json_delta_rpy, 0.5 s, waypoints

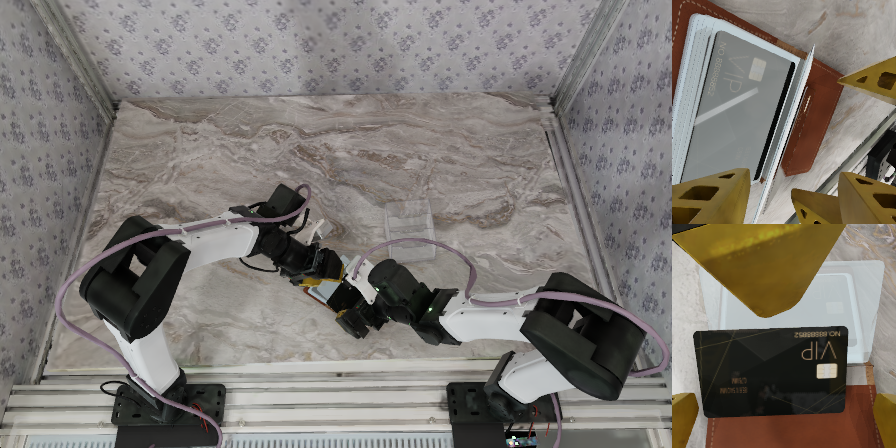R 201 -47 34, 43 53 -73, 79 -62 2, 92. L 228 11 59, -17 -68 -72, -14 -70 70, 42. Camera -166 -7 970, 50 0 -87, 0 -100 -1

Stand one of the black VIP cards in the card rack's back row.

{"right": {"position": {"x": -4.5, "y": 2.4, "z": -6.7}, "rotation": {"roll": -0.2, "pitch": 1.3, "yaw": 2.3}, "grip": 1.00}}
